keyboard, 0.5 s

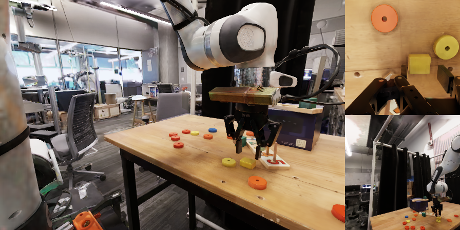R 195 193 421, -1 100 -1, -67 0 74, 44. Camera 231, -1 20 98, 100 3 0

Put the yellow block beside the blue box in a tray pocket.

> d1 f8
